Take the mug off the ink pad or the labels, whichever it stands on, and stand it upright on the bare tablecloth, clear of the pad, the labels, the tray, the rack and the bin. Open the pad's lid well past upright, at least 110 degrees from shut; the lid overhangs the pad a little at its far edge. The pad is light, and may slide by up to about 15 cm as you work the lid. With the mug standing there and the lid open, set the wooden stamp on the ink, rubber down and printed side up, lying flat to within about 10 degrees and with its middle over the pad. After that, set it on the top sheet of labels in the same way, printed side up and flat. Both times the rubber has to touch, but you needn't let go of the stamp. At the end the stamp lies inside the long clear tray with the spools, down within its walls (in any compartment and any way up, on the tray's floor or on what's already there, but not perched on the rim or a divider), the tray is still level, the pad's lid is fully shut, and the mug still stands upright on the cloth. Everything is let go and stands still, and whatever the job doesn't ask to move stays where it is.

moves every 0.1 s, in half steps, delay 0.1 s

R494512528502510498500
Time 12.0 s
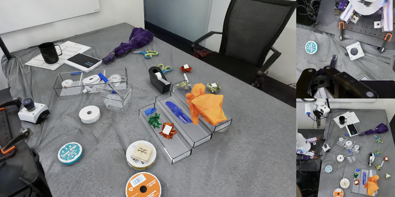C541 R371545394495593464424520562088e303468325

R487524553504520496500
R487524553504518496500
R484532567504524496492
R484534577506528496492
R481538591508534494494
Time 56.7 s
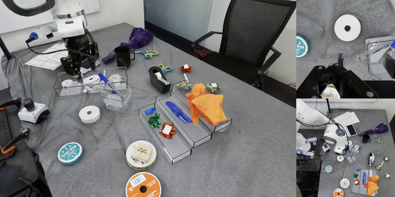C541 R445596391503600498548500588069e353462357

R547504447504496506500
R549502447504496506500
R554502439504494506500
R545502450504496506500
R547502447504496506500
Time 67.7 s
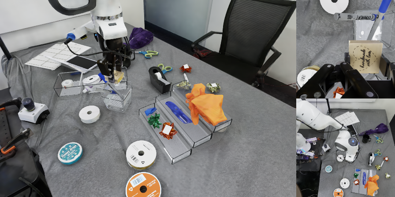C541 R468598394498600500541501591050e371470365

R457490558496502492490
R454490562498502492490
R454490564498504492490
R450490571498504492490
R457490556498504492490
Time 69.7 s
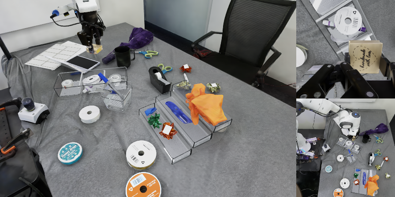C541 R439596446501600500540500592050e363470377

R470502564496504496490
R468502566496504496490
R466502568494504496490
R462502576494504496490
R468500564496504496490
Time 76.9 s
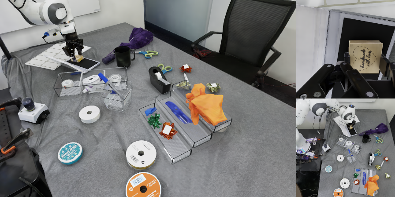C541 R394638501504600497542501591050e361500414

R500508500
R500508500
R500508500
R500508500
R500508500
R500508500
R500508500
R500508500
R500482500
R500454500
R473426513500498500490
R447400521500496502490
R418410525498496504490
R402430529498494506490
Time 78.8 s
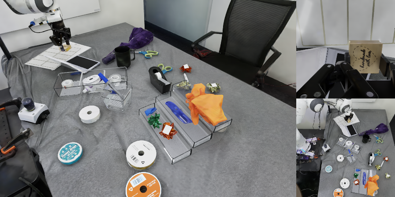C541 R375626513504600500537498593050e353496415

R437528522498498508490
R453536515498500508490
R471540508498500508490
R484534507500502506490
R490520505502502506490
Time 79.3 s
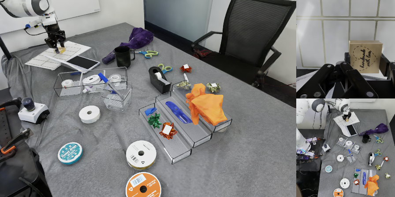C541 R366633516503600499535500594050e350501418

R492514506502502506490
R492510504
R494506504
R494508504
R494508504
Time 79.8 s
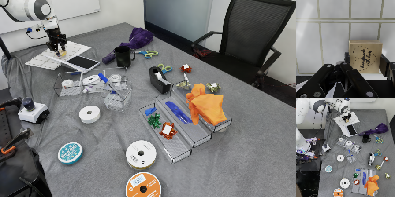C541 R365637516502600499535500594050e350504420

R494508504
R494508504
R494502504
R494502504
R494502504
R494502504
R494502504
R494502502
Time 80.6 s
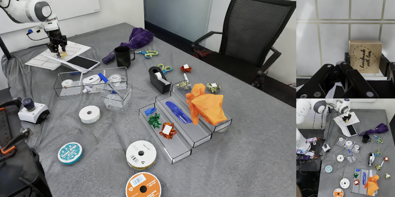C541 R365639516502600499535500594050e351505421

R494502502
R496502500
R496504500
R496508500
R496508500
R496506500
R496506500
R496506500
R496506500
R496506500
R496506500
R496506500
R498478500
R498450498
R523416481500494502490
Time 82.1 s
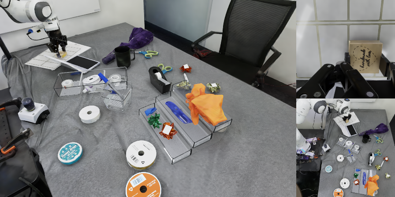C541 R365639517501600499537500593050e351505420

R544386462500490502490
R566390440498486502490
R577410418496484502490
R575434406494482504490
R545456418494486504490
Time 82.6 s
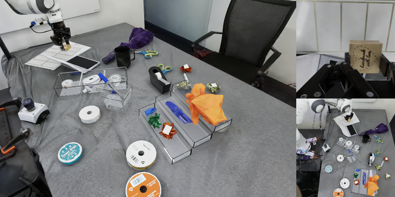C541 R376627515502600503533497594050e354499416

R541466420494486504490
R540468424496484504490
R553466421496482504490
R542466434498486504490
R546464432498486504490
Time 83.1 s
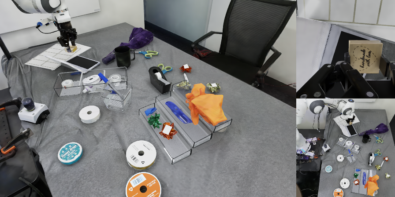C541 R389625506502600500527499596050e359494411

R548464431500484504490
R554464427500482502490
R540466436500486502490
R542466434500486502490
R546466432500484502490
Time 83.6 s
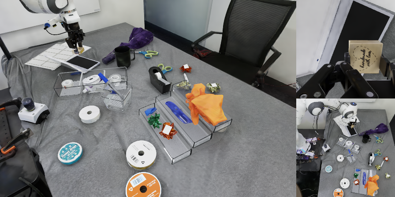C541 R401624498501600500522500598050e363492407

R554466427500482502490
R540468438498484504490
R544466434498484504490
R546466432500484504490
R552466427498482504490
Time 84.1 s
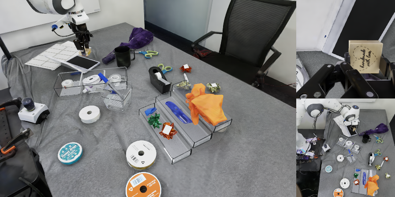C541 R413623490501600500515500599050e368490403

R536468436498486504490
R538468434498486502490
R538468430498484504490
R544468422498482504490
R532468434498486504490
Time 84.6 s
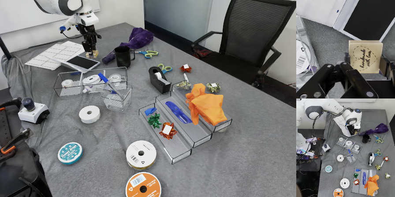C541 R425622482501600500509500600050e372489399

R534470430498486504490
R534470426498484504490
R541470418498482504490
R528470431498486502490
R530472428498486502490
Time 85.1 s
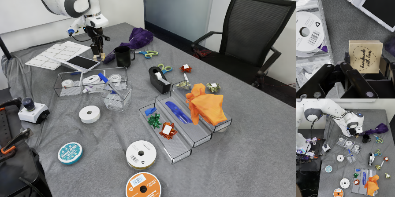C541 R437621472501600500503500600050e376489395

R532472424498484502490
R539472416498482502490
R528474427500484502490
R530474428500486502490
R524476433500486502490
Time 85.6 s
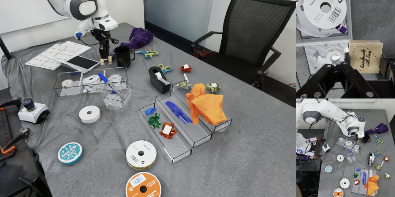C541 R447621462501600500497500600050e380488390

R522478437500486502490
R517478441500486502490
R513478449500488502490
R502478460500490502490
R498482466500490502490
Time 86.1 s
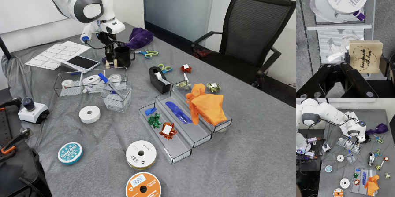C541 R454621454501600500492500600050e382488387

R494486472500490502490
R494490472500492502490
R496492472500492502490
R498496472500492502490
R500498472500492502490
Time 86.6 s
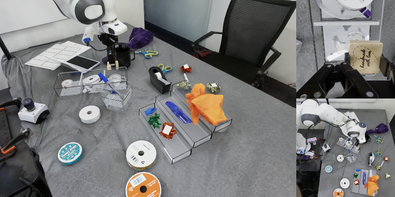C541 R456621451501600500490500599050e383488386

R497498476500494502490
R495496480500494502490
R493492484
R491488487500494500490
R491488487
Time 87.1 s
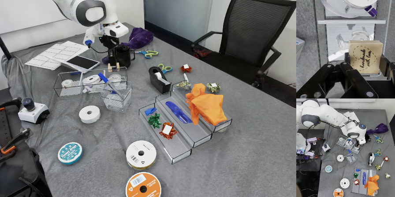C541 R457623449500600500489500599050e384489386

R491488487
R491488487
R491486487
R493486490
R494488494
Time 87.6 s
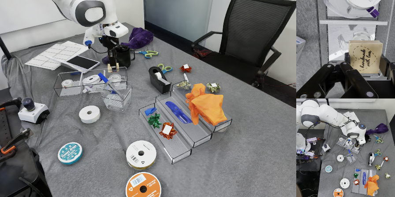C541 R457622448500600500487500599050e384488385

R494492496
R496498500
hold
R500504502
R502504502
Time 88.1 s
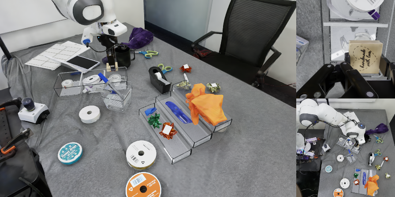C541 R456621447500600500487500599050e383487384

R502502504
R504502504
R502502504
R502502504
R502502504
R502502504
R502502504
R502502504
R502502502
R504502502
R504502502
R506522502
R506540502
R506542502
R506546502
R508542502
R508536500
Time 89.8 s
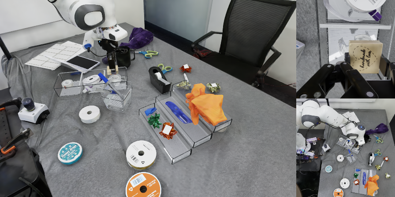C541 R455626448500600500487500599050e385489386

R508528500
R508524498
R508520498
R508518496
R508518496
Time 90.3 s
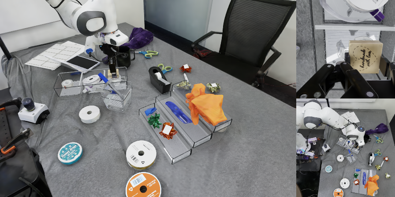C541 R455631448500600501487499599050e386492387

R508520496
R508516496
R508510496
R508506494
R508502494
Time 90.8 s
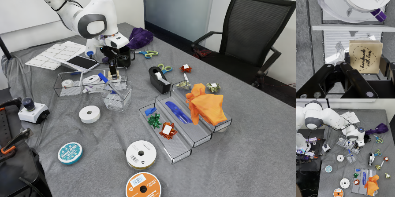C541 R455634448499600501487499599050e387494387

R506502494
R506502494
R506502496
R504502498
hold
hold
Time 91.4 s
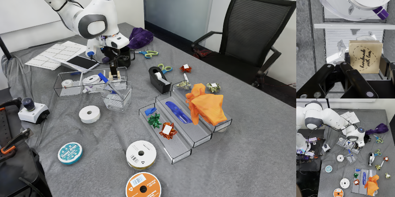C541 R456634448500600501487499599050e387494388

R502500502498500500515
R504500502498500500515
R504500500498500500515
R502500498498500500510
R500500496
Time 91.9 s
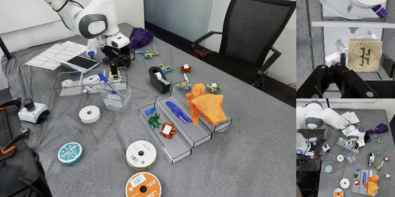C541 R457634449501600500487500599064e387494388

R498500496
R498500496
R498500496
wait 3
R498470498
R498442500
R488398503500512502500
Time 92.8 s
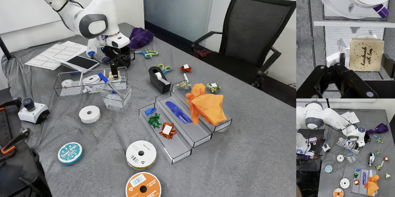C541 R457633448501600500486501599065e387494388

R474362505500524502500
R443370511502530502500
R415394515502532502500
R391424514504532502500
R406458505504522504500
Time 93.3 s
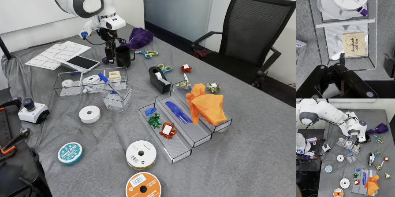C541 R454615452502600499500501600065e380485386

R406476501504522504500
R406486501504522502500
R397490506504524502500
R415488507504520500500
R411486511506520500500
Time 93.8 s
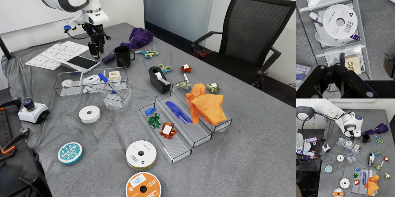C541 R439612455500600497513503599065e372479385

R409486511506522500500
R401488512506524500500
R417488507506518500500
R415488509508518500500
R411488509508522500500
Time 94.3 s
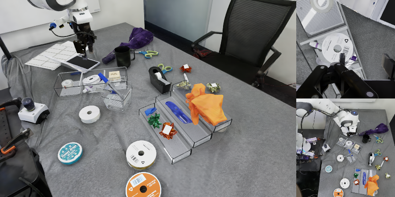C541 R424612459500600496524503597065e366476386

R403488513508524500500
R417488507506520500500
R413486509506520500500
R411488511506520500500
R403488513506524500500
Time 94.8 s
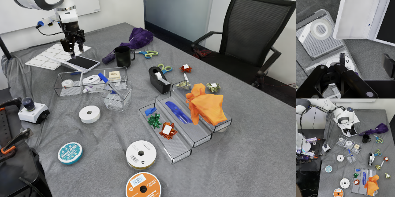C541 R410612463500600497535503594065e360473386

R419490507506518500500
R419490507508518500500
R426490506508518500500
R428490506506518500500
R430490506506516502500
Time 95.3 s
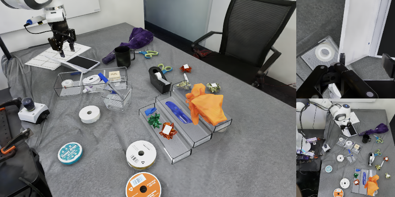C541 R397612466501600497545502589065e355472387

R438488504506514502500
R454490499506510502500
R462494498506508502500
R468498496506508502500
R468502496508508502500
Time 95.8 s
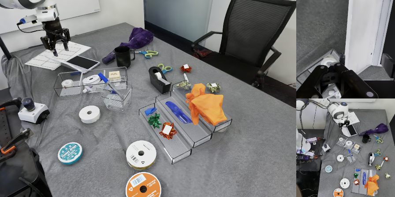C541 R390612468501600497551503586065e353471387

R468504498508506502500
R468504498506506502500
R468506500506506502500
R472504500506506502500
R476504499506504502500
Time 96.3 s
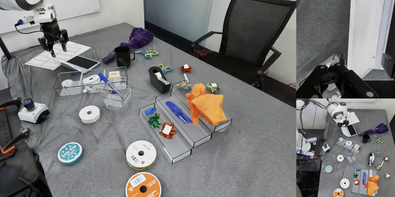C541 R386613469501600497553502585065e352471388

R482502499506504502500
R484500497506502502500
R486500497506502502500
R486500497506502502500
R486500497
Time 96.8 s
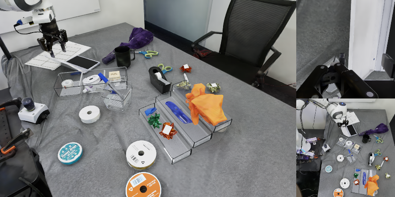C541 R385614469501600498554501584065e352471388

R490496497
R494494498
R500492496
R502492496
R502496498
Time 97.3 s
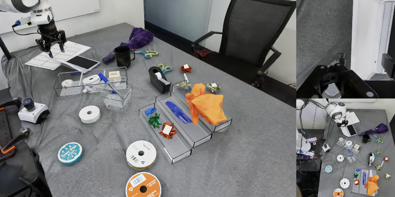C541 R384614469500600500555500583065e351471387

hold
hold
R502502498
hold
hold
hold
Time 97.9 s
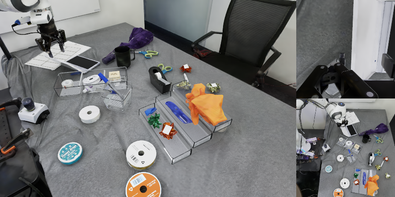C541 R384613468500600500555500584065e351470387

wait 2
R504524500
R510544499
R512566501
R512582505
R519568521
